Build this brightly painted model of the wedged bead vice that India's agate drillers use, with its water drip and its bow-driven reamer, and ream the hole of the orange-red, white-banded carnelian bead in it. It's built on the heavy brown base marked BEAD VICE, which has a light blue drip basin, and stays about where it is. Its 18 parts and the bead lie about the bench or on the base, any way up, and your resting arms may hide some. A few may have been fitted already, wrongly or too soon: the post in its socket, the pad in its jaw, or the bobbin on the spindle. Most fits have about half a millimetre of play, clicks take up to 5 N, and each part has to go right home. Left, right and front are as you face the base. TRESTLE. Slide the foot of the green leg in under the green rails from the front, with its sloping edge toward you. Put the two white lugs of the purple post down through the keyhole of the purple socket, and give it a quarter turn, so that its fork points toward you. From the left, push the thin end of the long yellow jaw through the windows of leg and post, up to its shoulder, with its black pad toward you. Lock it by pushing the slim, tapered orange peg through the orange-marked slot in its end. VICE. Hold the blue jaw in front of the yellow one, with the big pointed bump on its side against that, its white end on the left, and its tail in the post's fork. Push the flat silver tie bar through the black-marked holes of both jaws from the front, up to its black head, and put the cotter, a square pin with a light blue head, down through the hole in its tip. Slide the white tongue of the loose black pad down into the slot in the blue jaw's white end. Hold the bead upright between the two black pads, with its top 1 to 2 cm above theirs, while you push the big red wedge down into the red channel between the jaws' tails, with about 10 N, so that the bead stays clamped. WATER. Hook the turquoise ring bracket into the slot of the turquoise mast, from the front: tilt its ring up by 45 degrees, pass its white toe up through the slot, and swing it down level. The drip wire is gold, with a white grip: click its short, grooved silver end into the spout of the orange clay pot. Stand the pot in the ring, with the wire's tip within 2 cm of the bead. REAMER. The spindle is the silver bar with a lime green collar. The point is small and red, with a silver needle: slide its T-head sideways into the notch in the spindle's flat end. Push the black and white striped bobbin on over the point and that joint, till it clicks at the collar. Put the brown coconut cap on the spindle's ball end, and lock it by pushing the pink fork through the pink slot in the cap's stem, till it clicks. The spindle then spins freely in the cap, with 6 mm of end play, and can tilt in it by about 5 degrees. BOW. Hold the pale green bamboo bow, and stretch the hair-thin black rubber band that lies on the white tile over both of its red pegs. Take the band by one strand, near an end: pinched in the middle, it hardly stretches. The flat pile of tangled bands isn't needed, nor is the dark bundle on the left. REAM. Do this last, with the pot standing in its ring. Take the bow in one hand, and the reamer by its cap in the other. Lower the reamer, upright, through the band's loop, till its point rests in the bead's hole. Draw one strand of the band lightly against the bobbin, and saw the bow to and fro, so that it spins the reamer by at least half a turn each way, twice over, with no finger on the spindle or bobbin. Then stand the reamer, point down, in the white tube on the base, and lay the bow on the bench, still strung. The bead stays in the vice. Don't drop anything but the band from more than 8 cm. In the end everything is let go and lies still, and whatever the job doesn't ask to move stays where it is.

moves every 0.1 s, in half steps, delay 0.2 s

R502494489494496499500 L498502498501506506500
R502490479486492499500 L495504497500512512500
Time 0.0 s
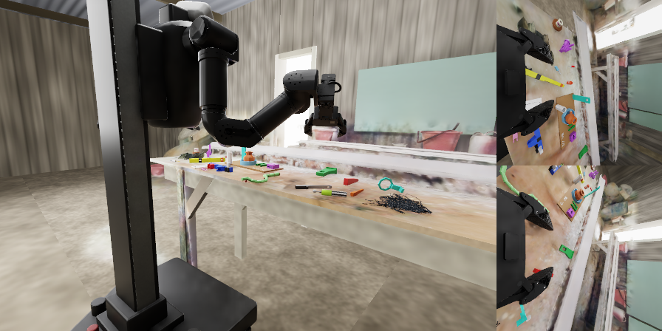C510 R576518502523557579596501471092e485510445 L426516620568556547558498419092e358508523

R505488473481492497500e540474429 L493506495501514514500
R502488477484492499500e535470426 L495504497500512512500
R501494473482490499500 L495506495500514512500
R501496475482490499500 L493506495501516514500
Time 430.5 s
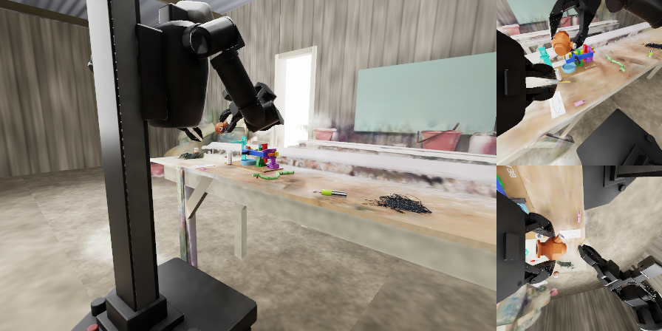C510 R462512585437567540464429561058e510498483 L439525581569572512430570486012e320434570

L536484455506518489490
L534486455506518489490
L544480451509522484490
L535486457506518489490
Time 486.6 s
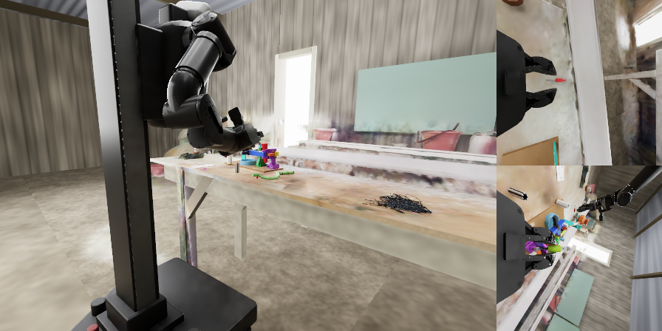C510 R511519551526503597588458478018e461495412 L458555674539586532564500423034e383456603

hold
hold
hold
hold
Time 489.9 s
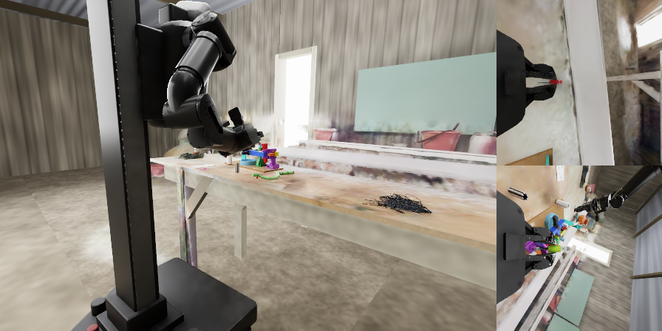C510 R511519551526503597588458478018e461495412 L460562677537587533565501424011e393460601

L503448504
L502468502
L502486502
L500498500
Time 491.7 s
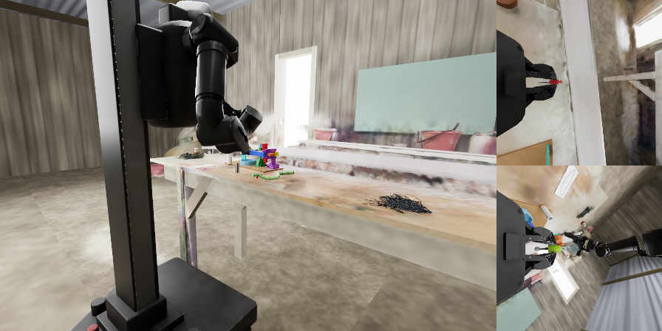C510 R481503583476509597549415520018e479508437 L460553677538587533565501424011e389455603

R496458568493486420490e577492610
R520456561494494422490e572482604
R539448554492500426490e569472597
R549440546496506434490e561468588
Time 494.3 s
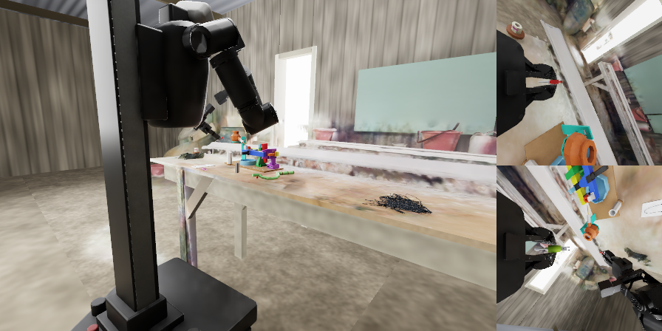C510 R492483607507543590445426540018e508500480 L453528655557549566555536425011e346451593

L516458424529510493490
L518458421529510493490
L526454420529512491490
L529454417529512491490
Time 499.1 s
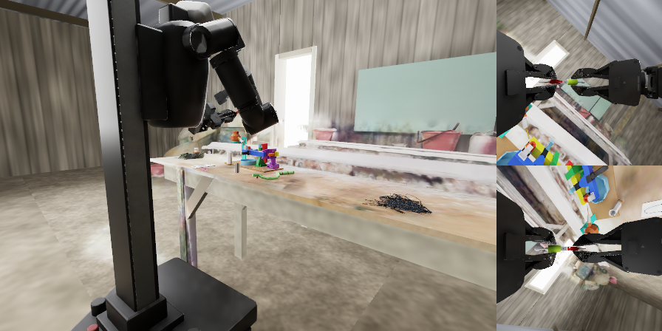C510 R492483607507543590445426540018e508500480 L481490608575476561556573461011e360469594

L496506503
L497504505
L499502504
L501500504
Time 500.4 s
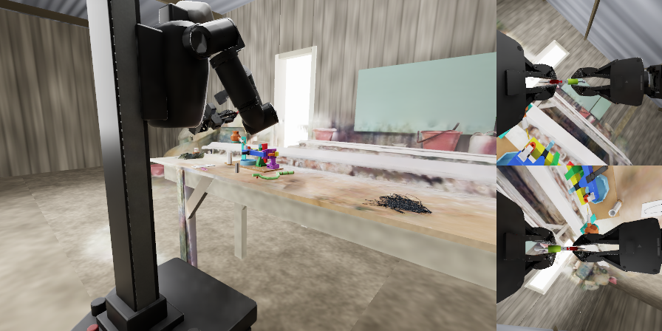C510 R492483607507543590445426540018e508500480 L482490609575476561556573461011e360470593

L503502504
hold
hold
hold
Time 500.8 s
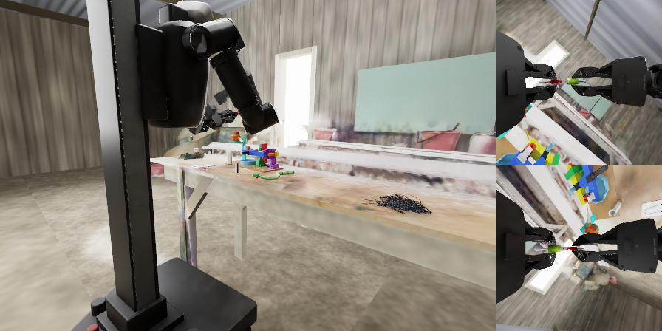C510 R492483607507543590445426540018e508500480 L482491610575476562556573461011e360470593

hold
L502502500500500502518
L502502500500500502518
L500500498500500500515
L500498498500500500506
hold
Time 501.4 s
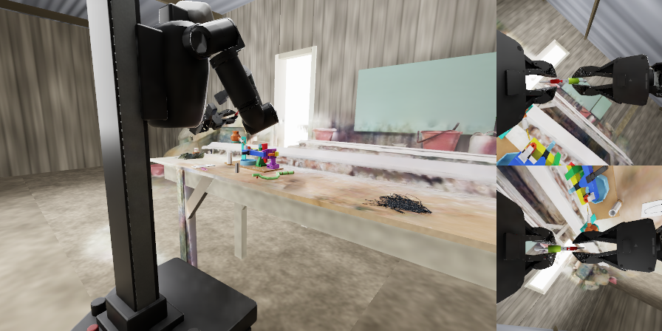C510 R492483607507543590445426540018e508500480 L482491610575476562555574461024e360470593

hold
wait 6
L478508482
L457514463498502500500
L446526453
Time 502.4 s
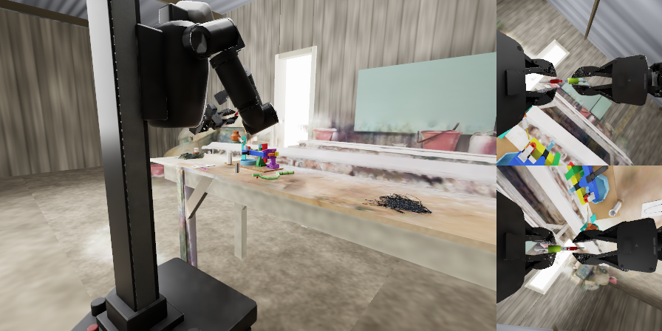C510 R492483607507543590445426540018e508500480 L482490609575476562555574461027e359470593

L470532451485508507500
L494540446474516513500
L503536449472520513500
L503540453472520513500
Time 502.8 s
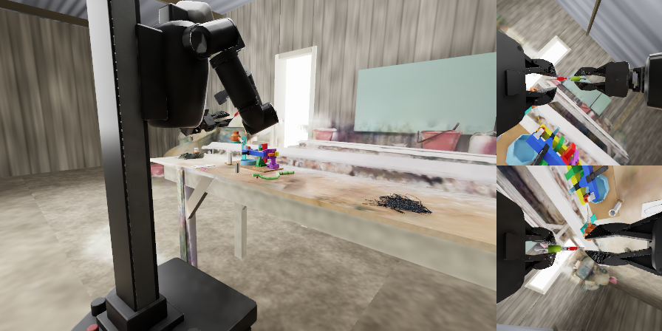C510 R492483607507543590445426540018e508500480 L475496600579483560551573454027e354468591

L506542456472518513500
L506544454474518513500
L506544454474518513500
L504548455472518513500
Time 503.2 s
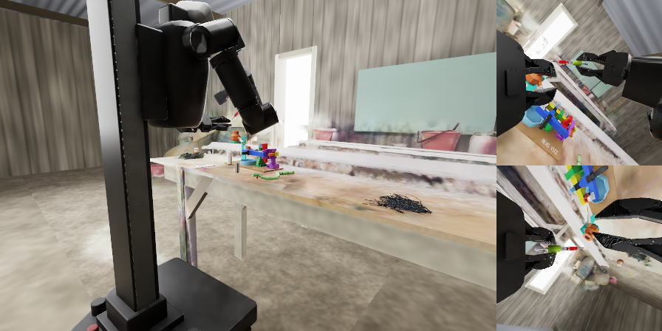C510 R492483607507543590445426540018e508500480 L477504590587503549535565433027e350465591

L506548454472518513500
L504552457474518513500
L504554458474518513500
L504560458474516513500
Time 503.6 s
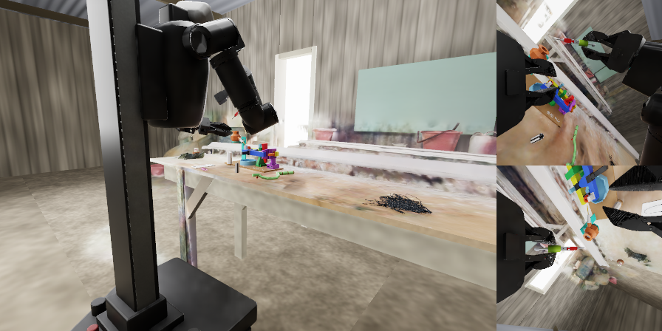C510 R492483607507543590445426540018e508500480 L478515580592521534519552417027e348464590

L504534477485510507500
L503536475485510509500
L505550462478514512500
L505536475483510507500
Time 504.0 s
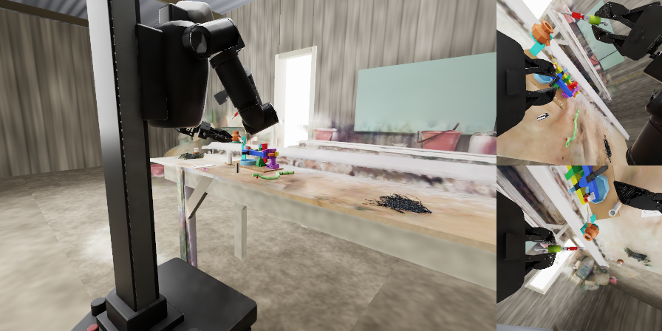C510 R492483607507543590445426540018e508500480 L479524573592532520506540408027e348464591

L505538475485510507500
L505552462478516510500
L503542473483512507500
L504542477485510507500
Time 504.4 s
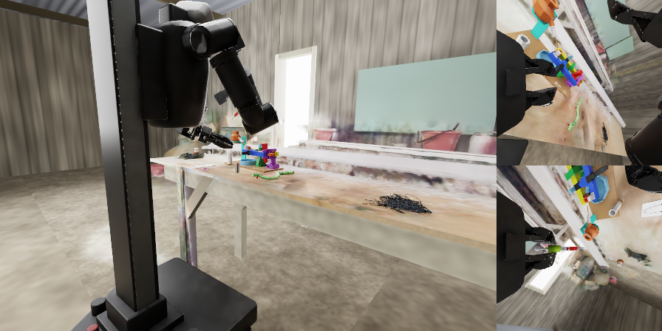C510 R492483607507543590445426540018e508500480 L480533566591541506495526404027e350465591

L504550467481512510500
L503546471483510509500
L502538477487508507500
L503532481489508506500
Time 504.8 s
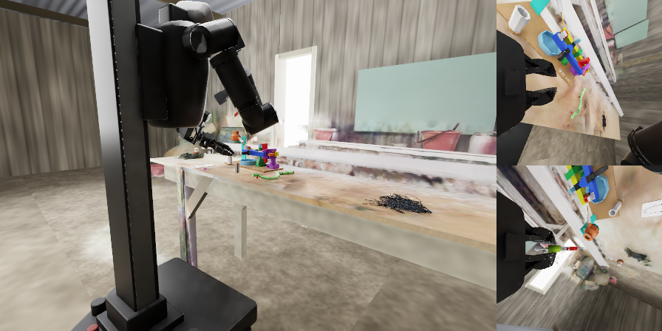C510 R492483607507543590445426540018e508500480 L481542560588546493485513402027e354468591

L501528484491506506500
L502522487494504503500
L502518489494504501500
L500516490494502501500
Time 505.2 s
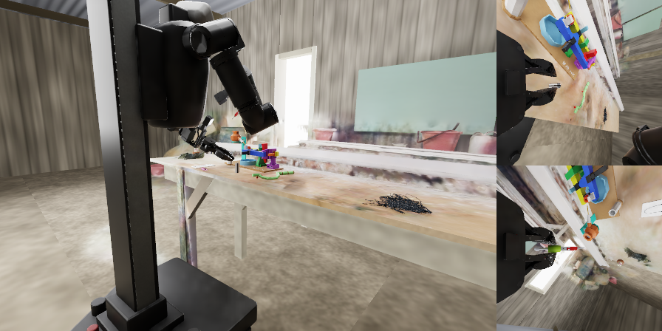C510 R492483607507543590445426540018e508500480 L481548557586549485480506402027e356470592

L500514492496502503500
L500512490496502503500
L500514492496502503500
L499514492496504503500
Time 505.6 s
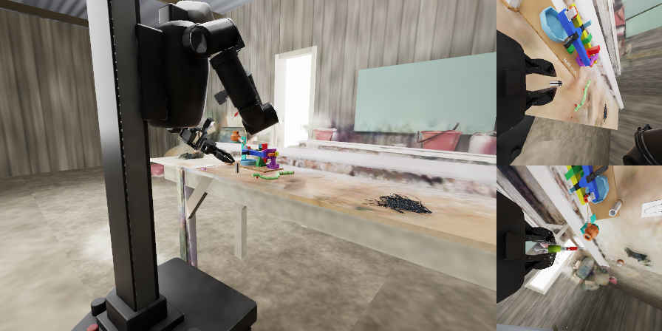C510 R492483607507543590445426540018e508500480 L482551555585549482478502402027e358472592

L499510494
L500504498
hold
hold
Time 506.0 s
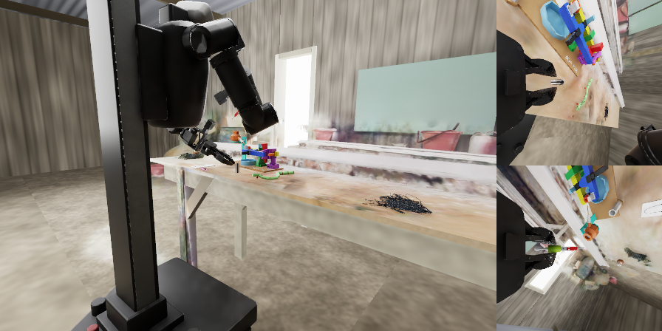C510 R492483607507543590445426540018e508500480 L482553554584550480476501403027e359472592

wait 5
L509506496500500500513
L517512495500500500513
L514508497500500500509
L512508500
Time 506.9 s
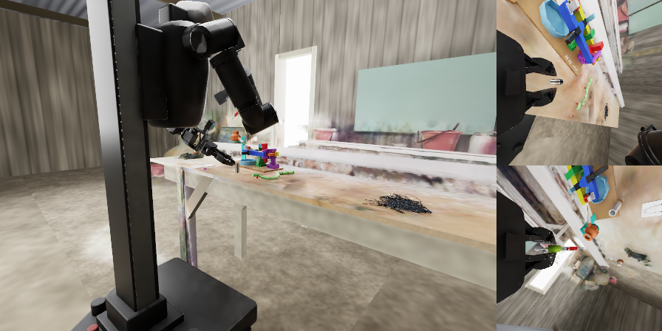C510 R492483607507543590445426540018e508500480 L483553553584550479476500403034e360473592

L514508501
L514508499
L509504502
L508504500
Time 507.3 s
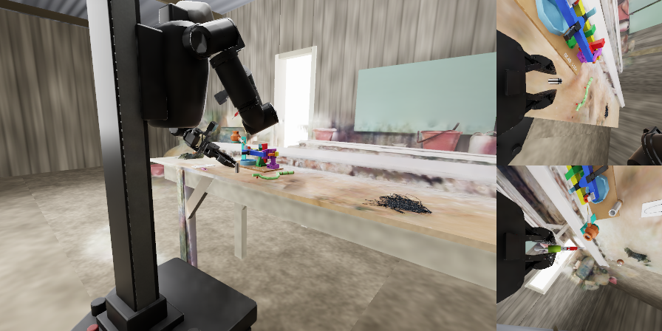C510 R492483607507543590445426540018e508500480 L485555553584550479476500403039e363475591

L510506500
L510506500
L511506502
L509504502
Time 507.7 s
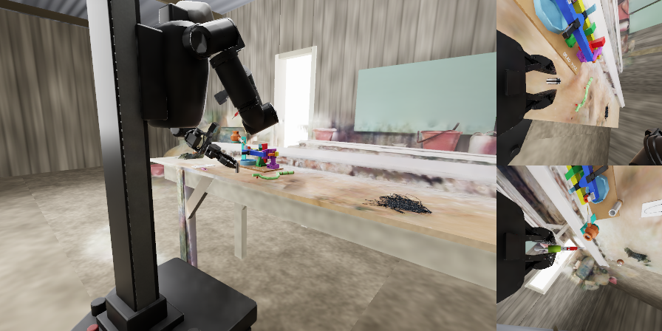C510 R492483607507543590445426540018e508500480 L487556552584550479476500403039e364476591

L504502501
hold
hold
hold
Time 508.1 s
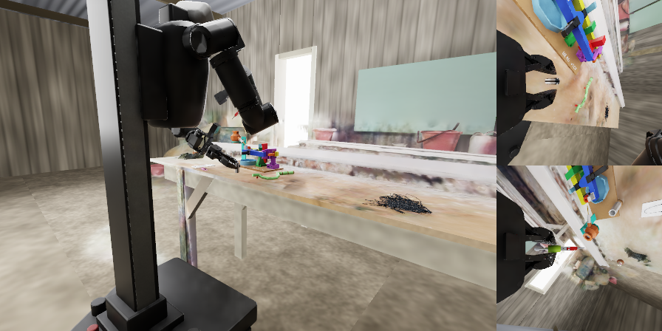C510 R492483607507543590445426540018e508500480 L488557552584550479476500403039e366477591

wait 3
L500500500500500500468
L500500500500500500468
L500500500500500500476
L500500500500500500490
L500500500500500500490
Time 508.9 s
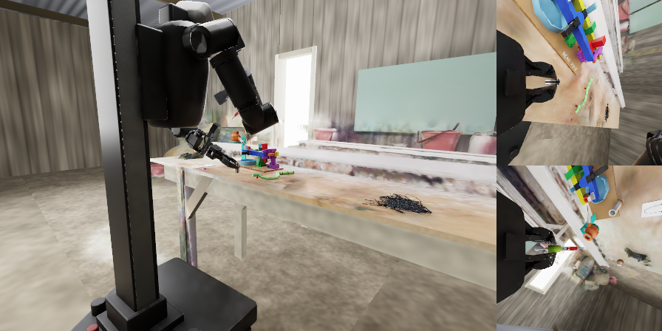C510 R492483607507543590445426540018e508500480 L488557552584550479476500403018e366477591

L500500500500500500490
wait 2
L500482500
L500464500
L503450504
L503450504
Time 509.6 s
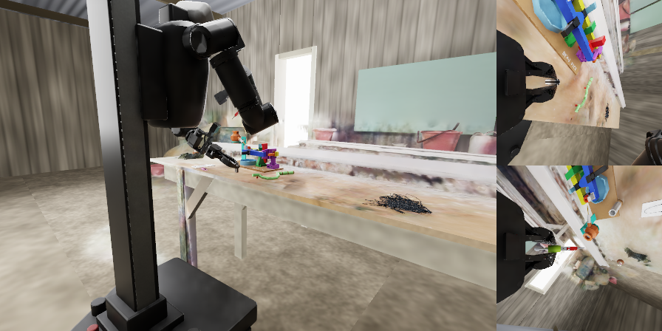C510 R492483607507543590445426540018e508500480 L488555552584551479476500403018e365476592

L502470502
L502488502
hold
hold
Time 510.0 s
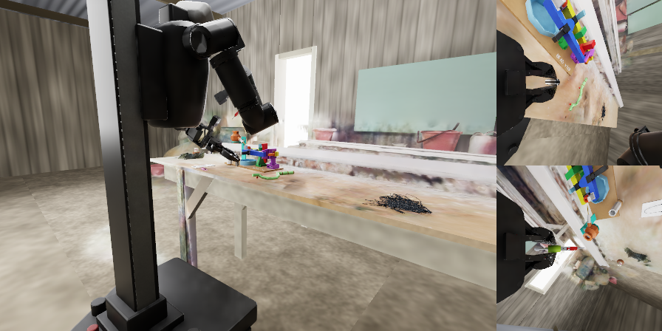C510 R492483607507543590445426540018e509500479 L489548552584550479476500403018e363473593

R496504489501492506490 L494494503508504499490
R494506477502484510490 L489488504516510499490
R501510471502484510490 L487488505518512501490
R500506480501488506490 L492490501512510500490
R500508478501488506490e528490466 L492490501512510500490
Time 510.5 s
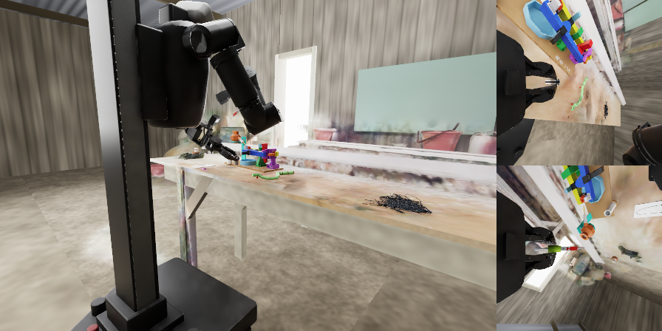C510 R490483605497542591446423534018e511500476 L487547553583552480472508404018e363471594

R495508474502484510490e531488460 L488490502516512499490
R499512472502484510490 L488486502518514499490
R500510480501488508490 L488490500514510501490
R500512480500488508490 L490490502514510499490
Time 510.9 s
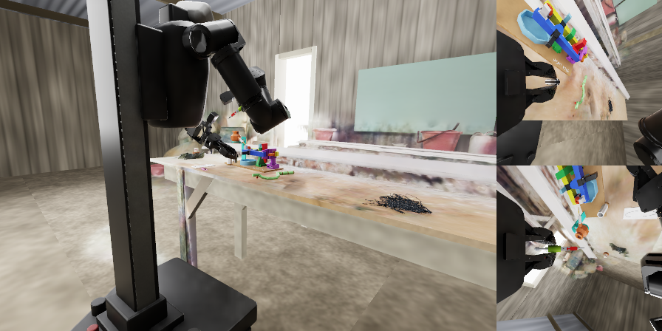C510 R489485600485540590448419527018e516498468 L486544554582553479464518408018e362468595

R495510474502484510490 L488488502516512499490
R499512472502484510490 L487490505518512501490
R502510479501488506490 L492490500514510499490
R502510479501488506490 L490490500514510499490
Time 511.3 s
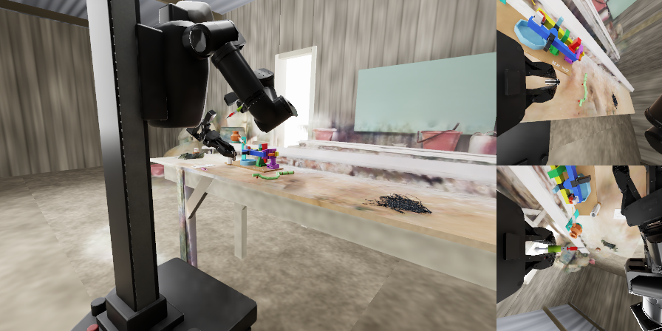C510 R487486595472537588451415520018e520496463 L483542555580556479457529414018e360465596

R497510474502484510490 L486490503516512501490
R499512472500484510490 L488488502518514501490
R500510480500488508490 L492490501514510499490
R499508482501488508490 L490490500512510500490
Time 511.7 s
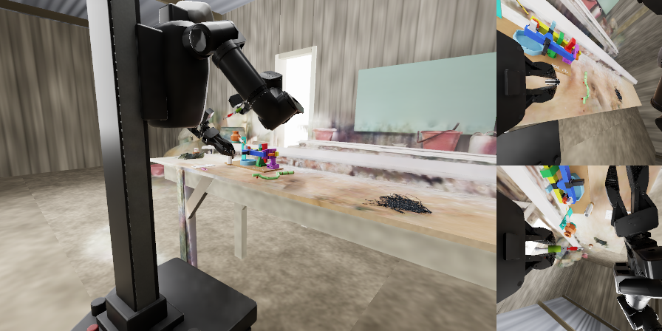C510 R486488590459534585454412513018e523494458 L482540555579558479451539422018e359462596

R498510476502484510490 L486490503516512501490
R499510474502484510490 L487488505518512501490
R503508481501488506490 L490490500512510500490
R498508480501488506490 L490492500512510500490
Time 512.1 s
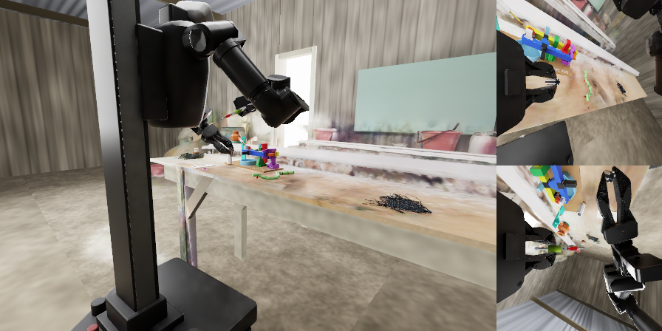C510 R485489585448529580460409507018e525492456 L480538556577561480445548432018e358459597

R496508476502484510490 L488490502516512501490
R497510474500482510490 L488488502518514501490
R501508482500488508490 L490490502514510499490
R500504492 L486490503520512498490
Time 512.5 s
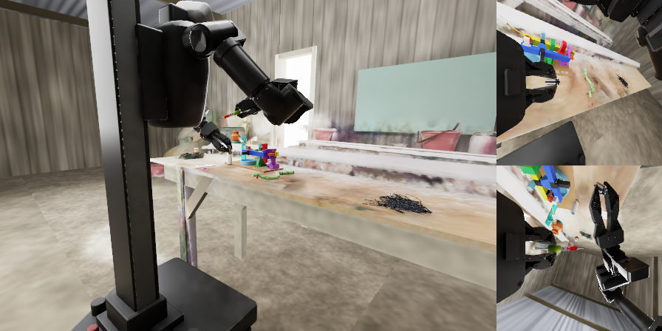C510 R484491580438525574465406502018e527490455 L478536557575563481440555442018e357457597

R500504498 L480484504528520499490
R498502498 L486488499516514501490
L486488503516512501490
L483484505527518501490
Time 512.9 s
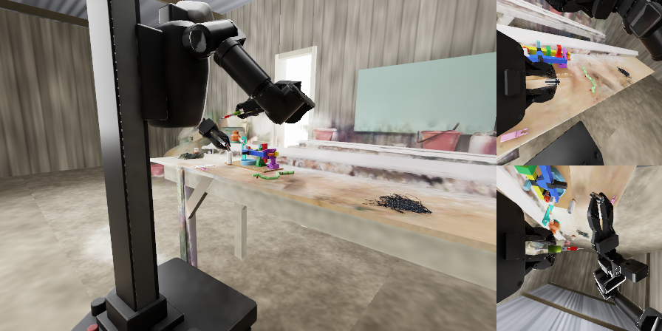C510 R484491579434523572468405500018e528489455 L475533558574565483435563458018e355454597

L486490503516512501490
L486488503516512499490
L483484505526518499490
L486490501516512501490
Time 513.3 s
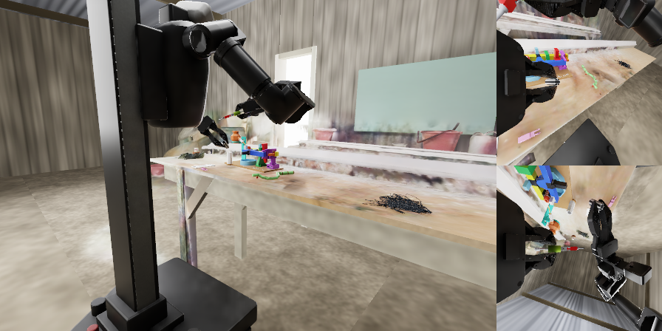C510 R484491578434523572468405500018e528489455 L473530559573567485432568474018e352452597

L486490499516514501490
L482484503526520499490
L488488500516512499490
L486490501516512501490
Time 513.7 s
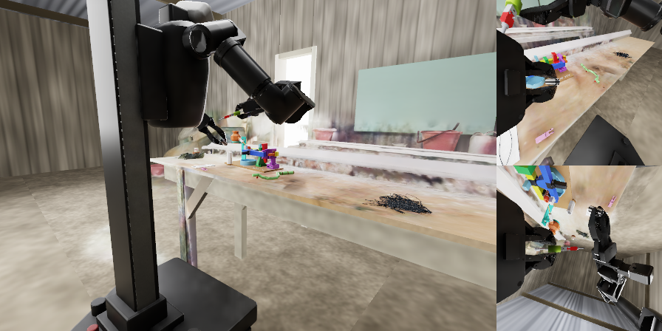C510 R484491578434523572468405500018e528489455 L470527560571569488430571494018e350449596

L482484503527518501490
L486488501518512501490
L486488501518512499490
L482484503526520499490
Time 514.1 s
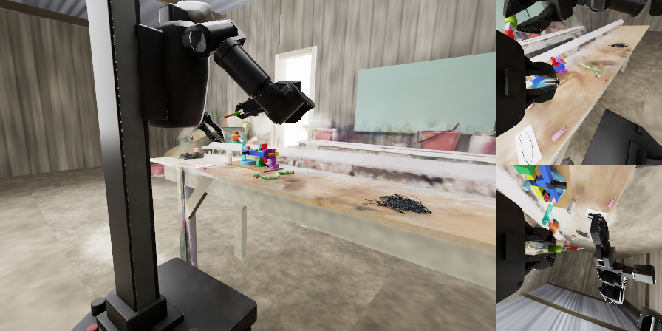C510 R484491578434523572468405500018e528489455 L468524561571570492431571513018e346447594

L486492503516512501490
L489490504516512501490
L483484505527520501490
L489488504518512499490
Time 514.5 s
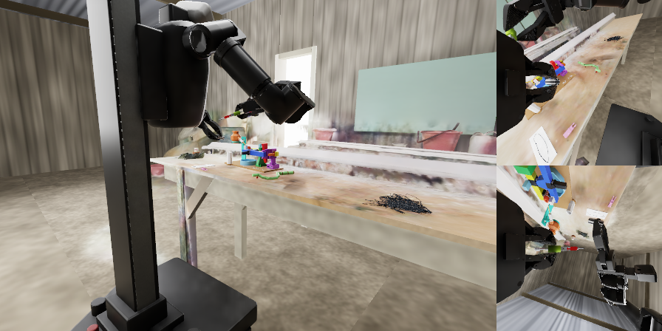C510 R484491578434523572468405500018e528489455 L465522562570571495433568530018e342446592

L489488504518510499490
L482484503527518501490
L486488503516512501490
L489486508518512499490
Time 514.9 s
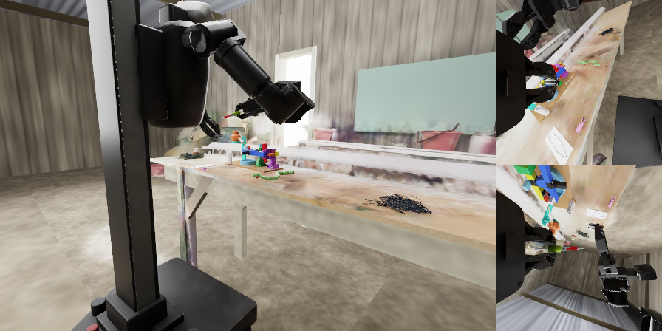C510 R484491578434523572468405500018e528489455 L462519563570571499438562548018e339445590

L485482507528520499490
L489486506518512501490
L489484506518512499490
L485480507526518499490
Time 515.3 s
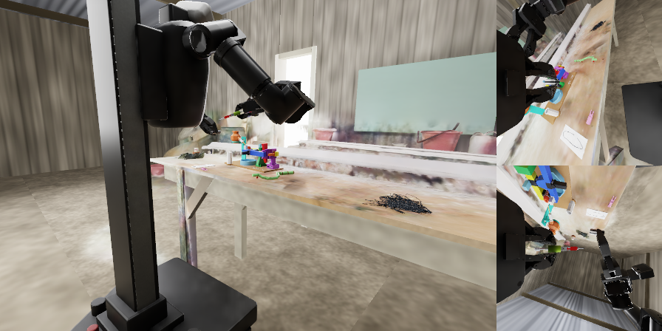C510 R484491578434523572468405500018e528489455 L460516564570571503444553564018e334444586

L489486506518512499490
L491484508520512498490
L485482507526518499490
L491486506518512501490
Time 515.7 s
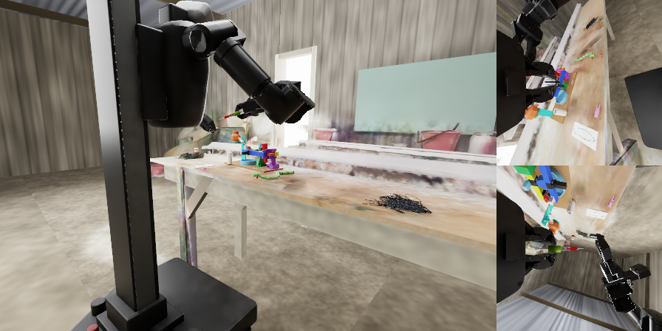C510 R484491578434523572468405500018e528489455 L457513565571570506451543576018e331443583

L491486506516510499490
L489486504522516500490
L487486507520514500490
L491484506518512499490
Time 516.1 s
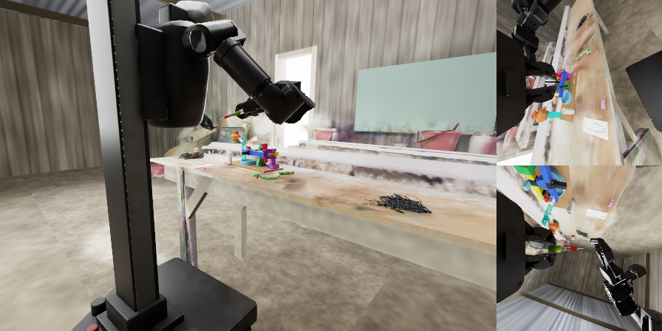C510 R484491578434523572468405500018e528489455 L455510566572569509460531586018e327443579

L491486506518510499490
L491488504518510499490
L491488504514510499490
L499490504508506500490
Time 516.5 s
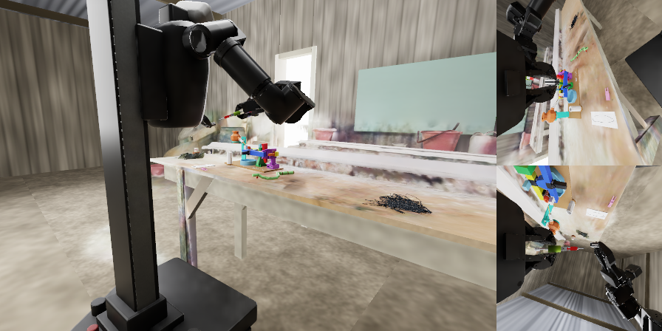C510 R484491578434523572468405500018e528489455 L453508567573567512468519593018e324443575

L505492507506504501490
L507494503504504501490
L507496505504502499490
L507496505504502499490
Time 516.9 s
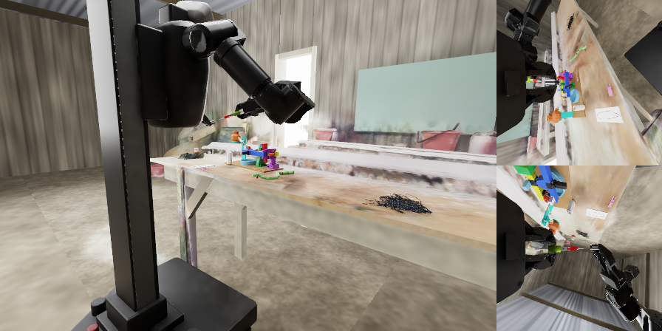C510 R484491578434523572468405500018e528489455 L453506568574566512472514595018e324443575

L507496503504502501490
L507496505
L507496505504502499490
L505496505504502499490
